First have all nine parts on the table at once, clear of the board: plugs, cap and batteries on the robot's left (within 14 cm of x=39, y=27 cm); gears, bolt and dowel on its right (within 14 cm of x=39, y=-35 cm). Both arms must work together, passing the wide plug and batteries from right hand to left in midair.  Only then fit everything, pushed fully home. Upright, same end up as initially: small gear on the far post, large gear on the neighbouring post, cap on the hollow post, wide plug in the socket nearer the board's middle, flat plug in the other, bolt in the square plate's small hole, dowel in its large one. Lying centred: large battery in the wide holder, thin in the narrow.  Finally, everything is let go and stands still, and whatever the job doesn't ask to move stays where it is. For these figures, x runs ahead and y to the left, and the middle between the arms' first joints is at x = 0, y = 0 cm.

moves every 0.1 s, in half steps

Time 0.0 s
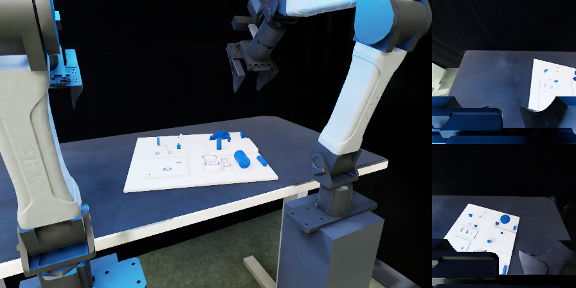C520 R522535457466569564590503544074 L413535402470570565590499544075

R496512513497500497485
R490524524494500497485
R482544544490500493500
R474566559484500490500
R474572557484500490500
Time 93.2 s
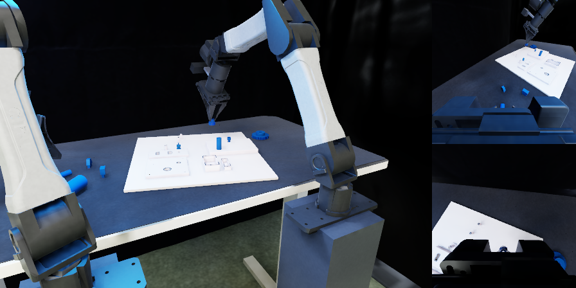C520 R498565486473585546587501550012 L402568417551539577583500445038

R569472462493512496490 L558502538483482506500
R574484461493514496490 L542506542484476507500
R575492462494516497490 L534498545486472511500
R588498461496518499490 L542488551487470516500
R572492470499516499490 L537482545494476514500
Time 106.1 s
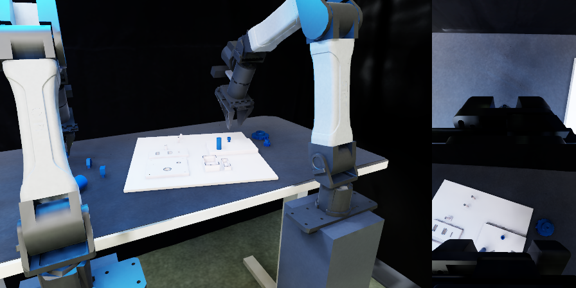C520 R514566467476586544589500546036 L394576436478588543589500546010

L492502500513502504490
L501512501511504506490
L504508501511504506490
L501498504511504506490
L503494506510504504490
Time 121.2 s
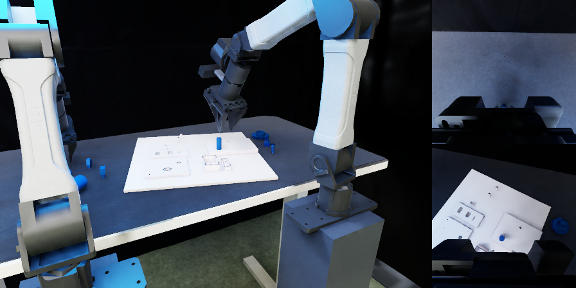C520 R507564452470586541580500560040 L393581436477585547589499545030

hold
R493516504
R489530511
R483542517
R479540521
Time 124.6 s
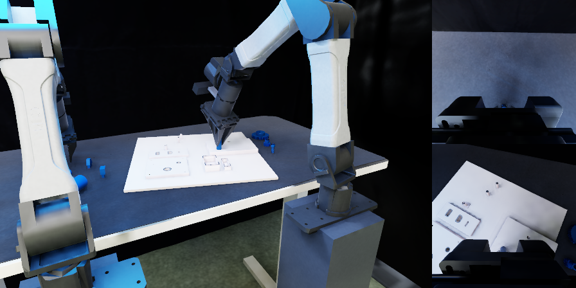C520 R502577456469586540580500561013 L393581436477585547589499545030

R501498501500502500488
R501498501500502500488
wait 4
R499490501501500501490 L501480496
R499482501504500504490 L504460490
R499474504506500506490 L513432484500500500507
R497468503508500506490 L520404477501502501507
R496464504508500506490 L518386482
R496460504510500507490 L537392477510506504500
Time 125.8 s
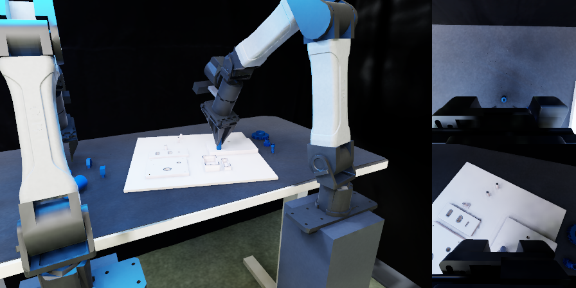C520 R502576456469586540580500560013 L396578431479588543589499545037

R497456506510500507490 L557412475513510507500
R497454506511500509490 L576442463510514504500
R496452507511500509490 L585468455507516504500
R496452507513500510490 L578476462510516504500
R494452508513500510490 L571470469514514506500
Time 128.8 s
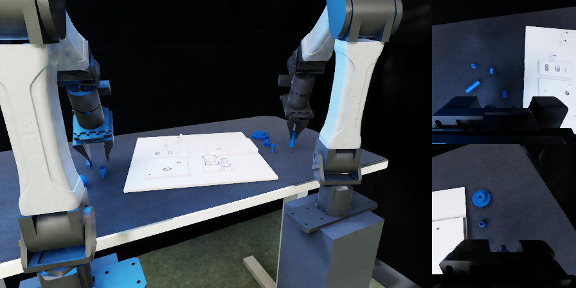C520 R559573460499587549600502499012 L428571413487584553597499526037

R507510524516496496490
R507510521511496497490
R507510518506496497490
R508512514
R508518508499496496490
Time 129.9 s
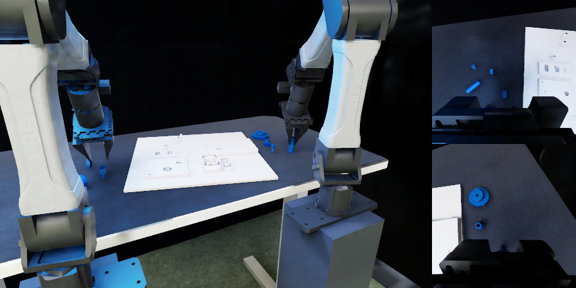C520 R559578461499587549600502499012 L428570413486583553597499526037

R508500508 L500504497
R507502507
R503500506
hold
hold
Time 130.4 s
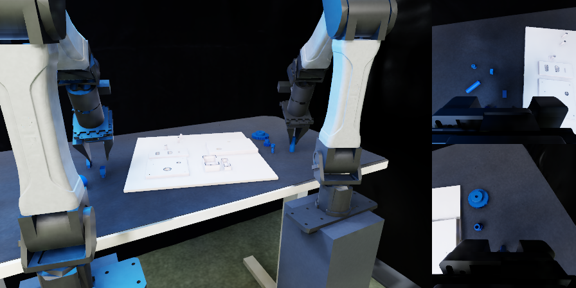C520 R560578462499586550600501501012 L428570413487583553597499526037

hold
hold
R499502499500502500520
R499502499500502500520
R499502499500502500519
R500500497
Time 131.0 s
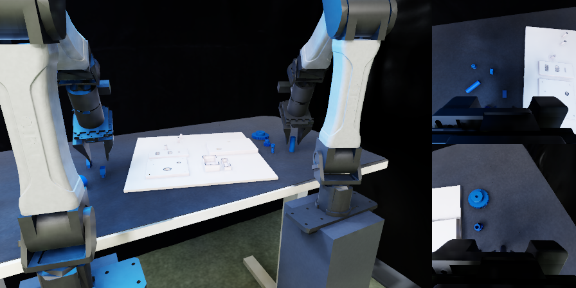C520 R560578462499586551600501501032 L428570413487584553597499526037

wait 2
R500476494
R500452492
R489420480501496499500
R477386475506492500500
R460402474513486501500
R446440472514480500500
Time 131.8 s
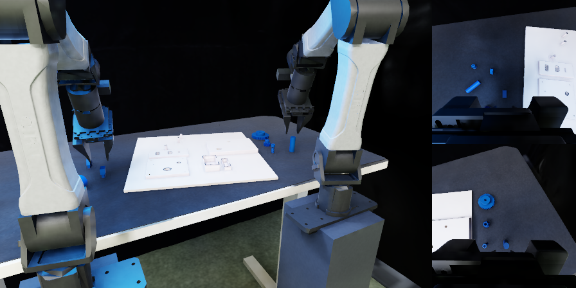C520 R557567460497584554600501505032 L428570413487584553597499526037

R446482463506480500500
R456508459500482500500
R468506470503488500500
R475494483507490501500
R479488496513492501500
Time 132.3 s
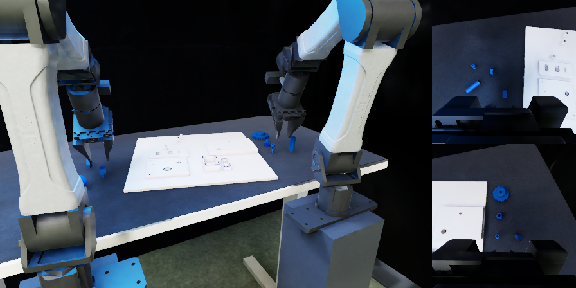C520 R550570453492585552599501515032 L428570413487584553597499526037

R483488503513494501500
R483494503510494501500
R483494503510494501500
R483496503510494501500
R486494503510496501500
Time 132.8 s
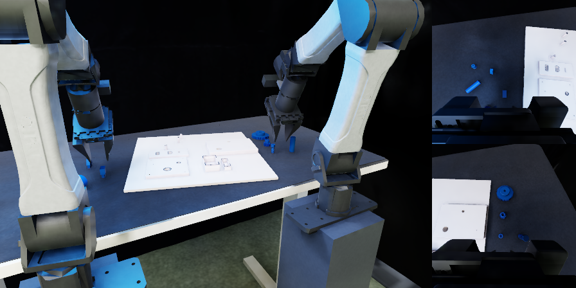C520 R548572452490584553598501518032 L428570413487584553597499526037

R489488506510498501500
R492482508510498501500
R494480508510498501500
R494482506508500500500
R494482506508500500500
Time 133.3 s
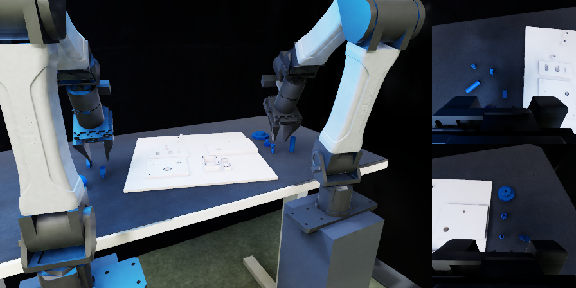C520 R547572452489583555598501519032 L428570413487584553597499526037

R496484504507500501500
R499490501
hold
hold
hold
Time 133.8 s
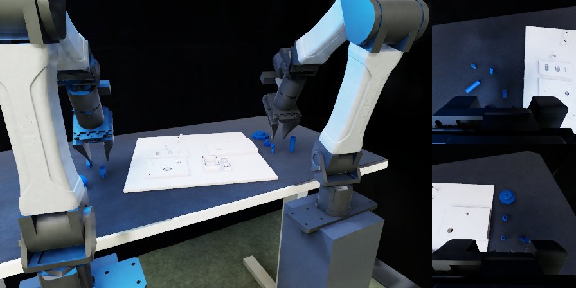C520 R546570453488581557598501519032 L428570413487584553597499526037

hold
L497512508
L496526518
L494534525
L493530533506502503500
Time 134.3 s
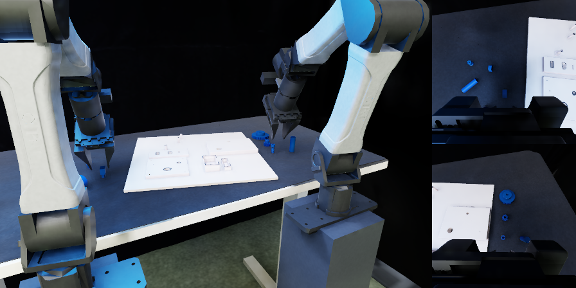C520 R546570453488582557598501519032 L428576413488586549597499526037

L491518537511502503500
L490508538514502503500
L490498535514502503500
L491498534513502504500
L493500533511502503500
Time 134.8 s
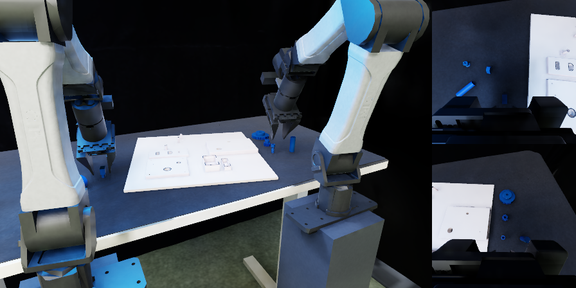C520 R546570453488582557598501519032 L427580415487586549597499526037

L493504533510502504500
L491504531510502504500
L493502533511502503500
L491494531511502503500
L493490527511502503500
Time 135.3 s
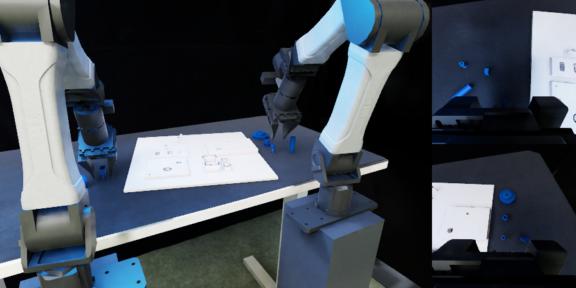C520 R546570453488581557598501519032 L427583416487586549597499526037

L494488525511502503500
L494486525511502503500
L496486524510502504500
L494486523510502504500
L494488520508502503500
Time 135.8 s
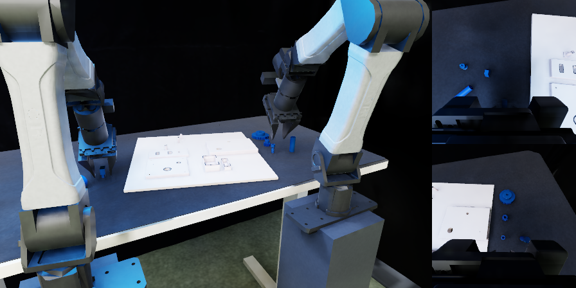C520 R546570453488581557598501519032 L427582418487585551597499526037

L494490517507500501500
L497492511
L500494508
L500494506
L500496503
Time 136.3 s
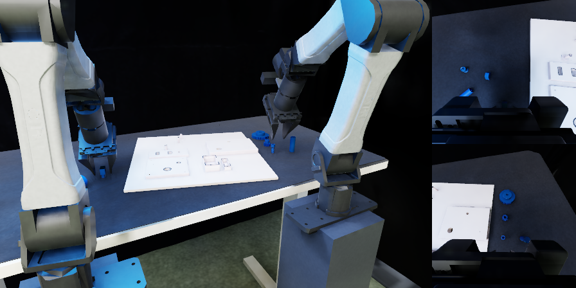C520 R546570453488581557598501519032 L426582419487584553597499526037

L499496504
L500496503
L500496503
L500496503
L500496503
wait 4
L501500499500500500463
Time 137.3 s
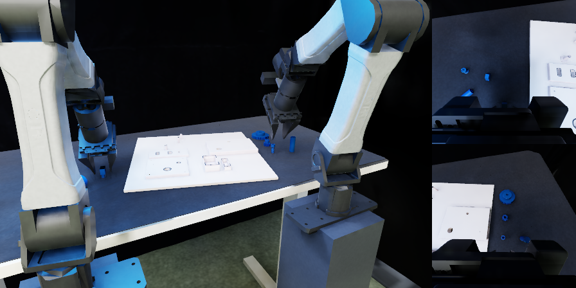C520 R546570453488581557598501519032 L426581420487584553597499525029

L501500499500500500463
L501500499500500500478
L501500499500500500491
L500500500500500500491
L500500500500500500491
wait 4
L501480499
L501460499
L516434510497502500491
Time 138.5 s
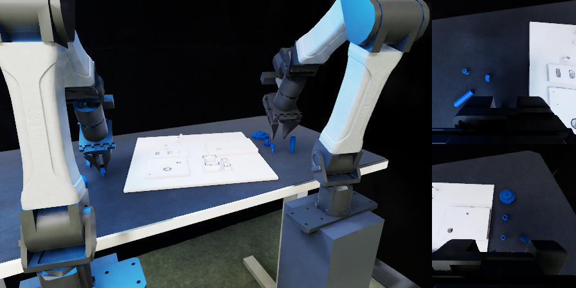C520 R546570453488581557598501519032 L426580420487584553597499525010

L530416518
L551430531493504499491
L566460530487502499491
L569492524480500497491
L568522520473498496491
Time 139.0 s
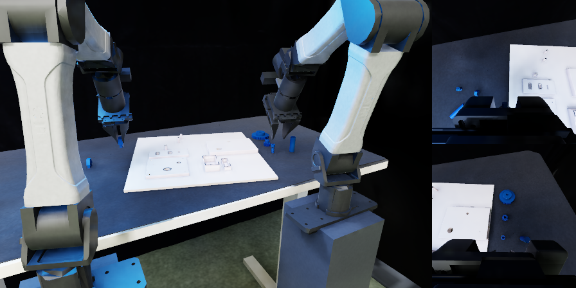C520 R546570453488581557598501519032 L437566433491582557598498519010

L564528516472498497491
L562520520473496499491
L562508526477496500491
L564504530480496500491
L561508527477498500491
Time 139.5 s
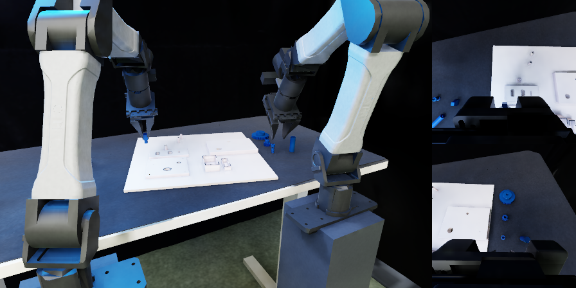C520 R546570453488581557598501519032 L452566445495586550599497516010

L559512523476498501491
L555514518476498501491
L549516510476498501491
L535516499477496503491
L523528492482496504491
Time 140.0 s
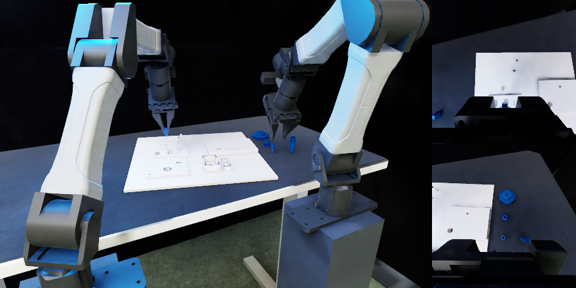C520 R546570453488581557598501519032 L463565455497589546599496513010

L513540484484496504491
L509546486487496504491
L507544490492496503491
L504544490492496503491
L501544490490496504491
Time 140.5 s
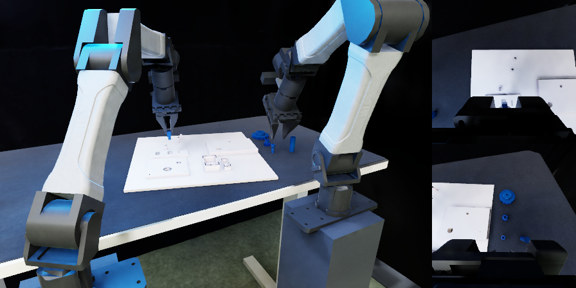C520 R546570453488582557598501519032 L465568454497590544599496514010

L500548492490496504491
L500552489487496504491
L500550489490496504491
L500540492492498503491
L500530492493498504491
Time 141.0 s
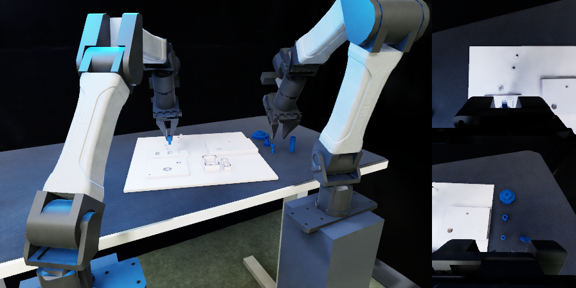C520 R546570453488582557598501519032 L465571454497591541599497514010

L500530492493498504491
L500528492493498504491
L500526492494498503491
L500524492494498503491
L501522493494498503491
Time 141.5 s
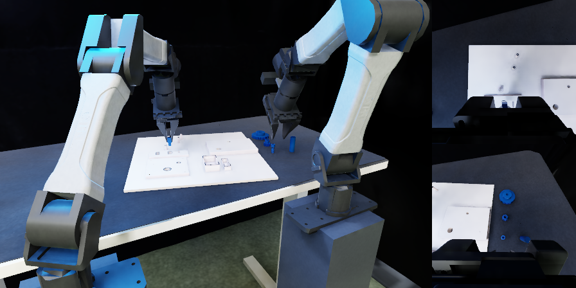C520 R546570453488582557598501519032 L465573454496592540599498515010

L499520493
L499516493
L497508494
hold
hold
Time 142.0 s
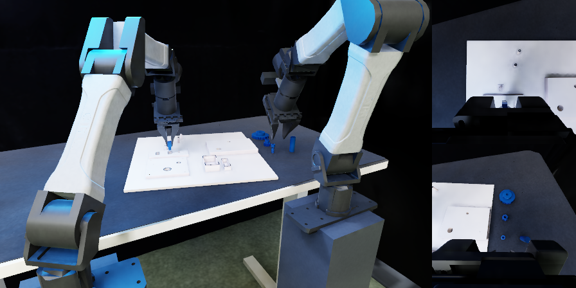C520 R546570453488582557598501519032 L465575453495592538599499515010

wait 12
R499514510 L500504500
R496526518 L501512499499500501491
R494536525 L501514499
R493542533 L500512500497500500491
R493536535 L500514500
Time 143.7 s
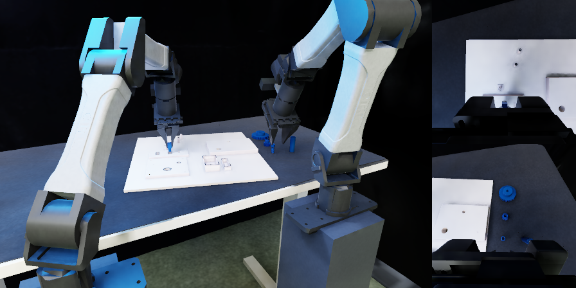C520 R546575454489583554598501519032 L465576452495593537599499515010

R491526537506500500500 L500516500
R493514533507500501500 L501516499
R494514531507500501500 L500516500
R494514528507500501500 L500516497
R494520528 L500516497
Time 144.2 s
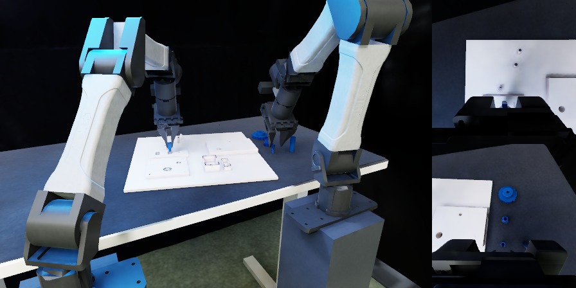C520 R545578456489583555598501519032 L465577453495593538599499515010

R494522525 L500516497
R494522525 L499514499
R494516523 L500510500
R496510521 L500506500
R497508517
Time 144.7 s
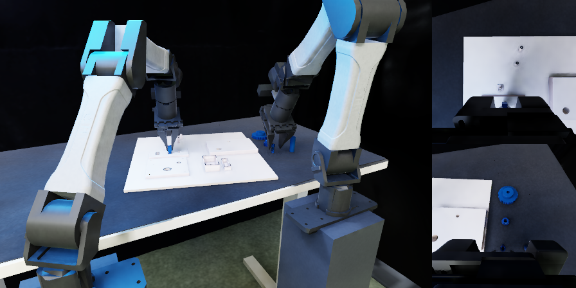C520 R545580458488583555598501519032 L465579452495593536599499515010

R496508516 L501496501
R497508514 L501496501
R497508514
R497506511 L501496501
R499504507
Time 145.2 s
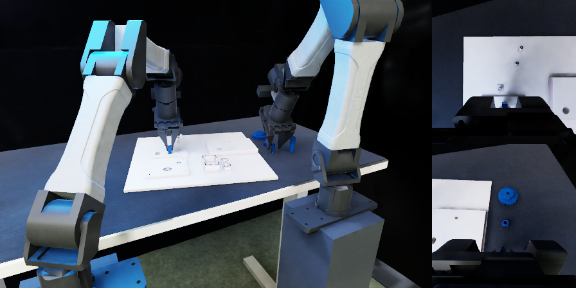C520 R545581459488582556598501519032 L465579452495593536599499515010

R499500504
hold
hold
hold
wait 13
R501502499499500499467 L499500501
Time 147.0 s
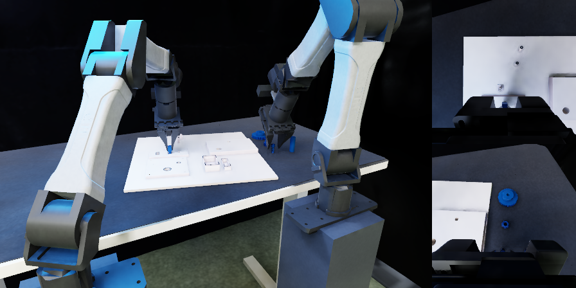C520 R545581460488581557598501519025 L465579452495593536599499515010

R501502499499500499467 L500502500499500501491
R501502499499500499482 L500504500
R501500499499500499491 L499506499
R501500499499500499491 L499508499
R501500499499500499491 L499508499
L499508499
L499508499
L499508499
L499508499
L499508499
L499508499
L499508499
L499508499
L499508499
L499506499
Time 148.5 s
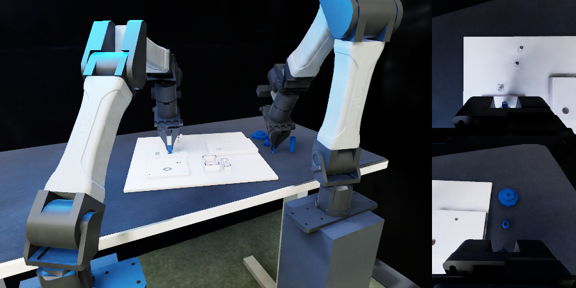C520 R545581460488582557598501519009 L465579452495593536599500515010

L500506500
L500504500
L500504500
L500504500
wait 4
R500480500 L497502508503498500491
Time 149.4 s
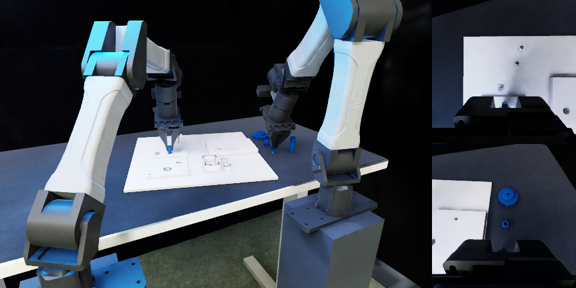C520 R545581460489582556598501519009 L465579452494593536599500515010

R500458500 L497498517506498500491
R500440503 L496496524511498500491
R497422511508500503491 L494494534514498500491
R496430518514500503491 L496500518518498501491
R496446518516500504491 L496506504523498503491
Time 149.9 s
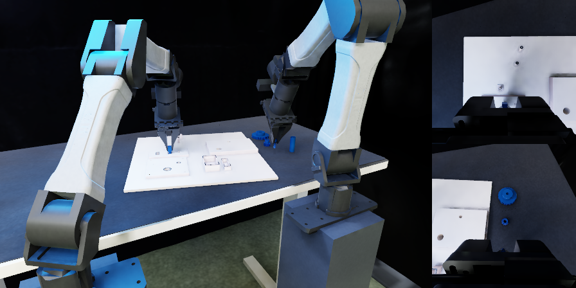C520 R545575458490585551598500519009 L465579452494592538599500515010

R496462516514500503491 L497514497527498504491
R494468517514498503491 L497518492524500504491
R493466521516498504491 L497520486516500504490
R493466524518498504491 L497524480507500504490
R493468524517500506491 L499524479
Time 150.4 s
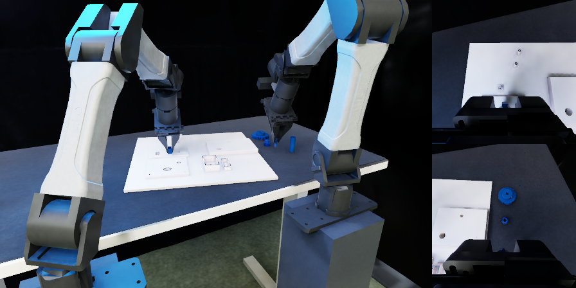C520 R546574457490585552598500519009 L465580452492585553599500516010

R494474523516500504491 L497526477493502501490
R493484521511500503491 L497528475490502499490
R494490517508498503491 L497522480492502500490
R496494513 L497518483493502499490
R497496506 L499512487493502499490
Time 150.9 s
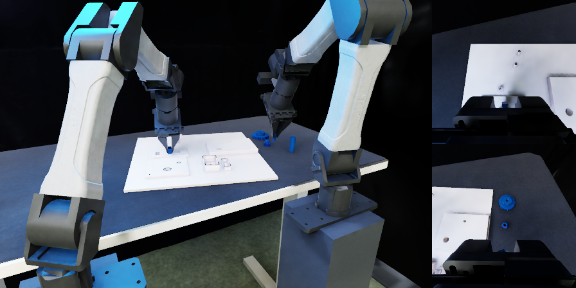C520 R545571460489582557598500519009 L465580452491584554599500516010

L499508490496502499490
L500504494499500499490
L500504494
L499504493
L499504493
L499504493
L499504493
L499504493
L499504493
L499504493
L500494497501500499490
L500482503504500499490
R493484496 L500482503504500499514
R484468493 L500482503504500499514
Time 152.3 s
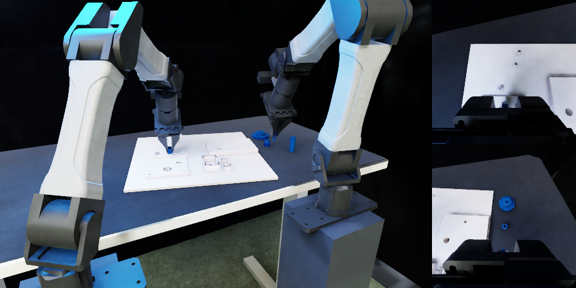C520 R545570460489581558598500520009 L465580452491583554599500516018

R458468483493490499491 L500466497504500499513
R435480469487480496491 L501448490
R443502460483482494491 L500446489
R446518452477482491491 L496424482501500499511
R445526450473484490491 L490402476501502499511
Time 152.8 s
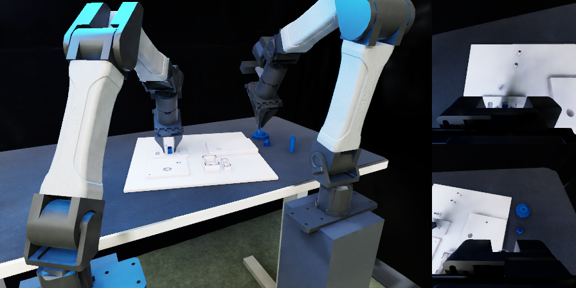C520 R532563458479581555594500535009 L465580451491584554599501516032

R435524452475482489491 L487382470501502499505
R428528453475480489491 L463388469
R434532450473482487491 L442402470506504497500
R438532452475484486491 L421422466506506497500
R436530453476482484491 L411450453500508497500
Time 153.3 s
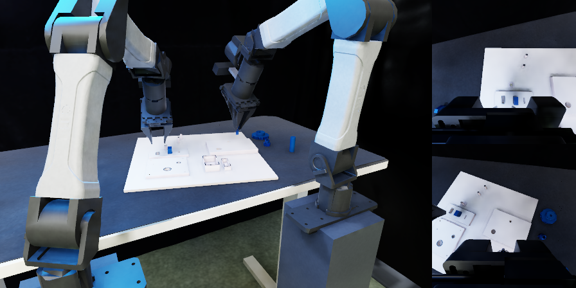C520 R514563451472585544585501553009 L456572447489584554598502518034

R434528453477482483491 L417466453499510496500
R436528456477482483491 L431464462501512496500
R438530455479482482491 L434454470507514496500
R441532455479482479491 L434446476510516496500
R441532455480482477491 L432442477513516496500
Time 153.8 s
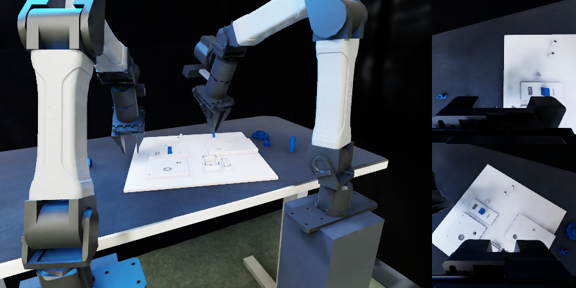C520 R496563445469589532573501568009 L439575438490587548599502517034

R438532455480482477491 L429446477513514496500
R441530455482482476491 L429450474511514497500
R443532455482482476491 L432452474511516497500
R445532453482480476491 L431454476510516499500
R451534456483478475491 L436452476510516499500
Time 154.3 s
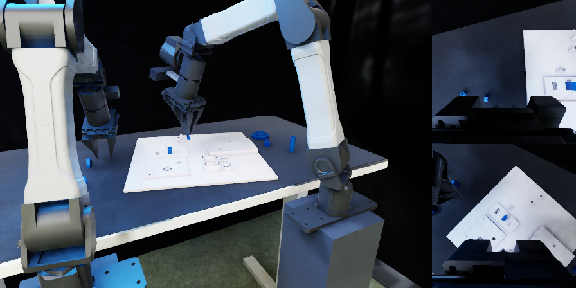C520 R479562439469592523561501579009 L422576432492588547599501515034

R460536460483480475491 L443452480510514499500
R480536466484484476491 L463452483510514499500
R499550473489490480491 L475452486510514499500
R510560479490496484491 L484454487510512499500
R510566482492498489491 L484454487508512497500
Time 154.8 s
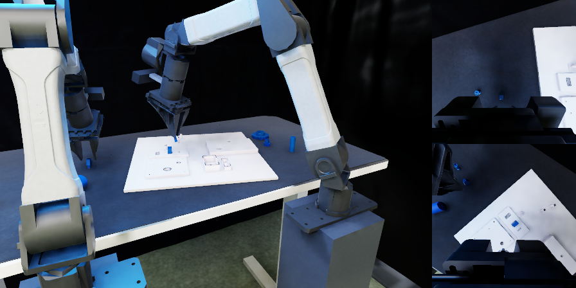C520 R472563436471594519554500584009 L413576430494588548599501512034

R509572483493498490491 L486454489508510497500
R507570484493498490491 L492452492510508499500
R504564487493498490491 L500452494510508499500
R503560489492498489491 L506452497508506497500
R507566487492498486491 L506452497508506497500
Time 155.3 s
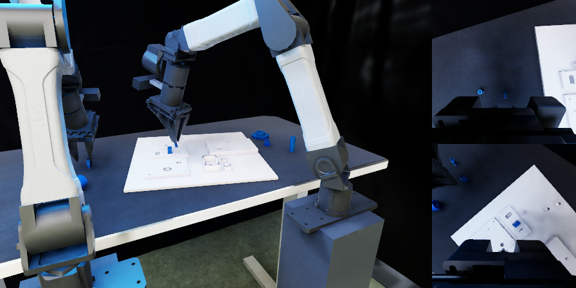C520 R472567436472594518554500584009 L411577429495587548599501510034

R511570486490498484491 L504450499510506499500
R511562486492498486491 L504450499510506499500
R511556486490498487491 L503454497507504499500
R511552486492500489491 L503466494
R511552486492500489491 L503486494
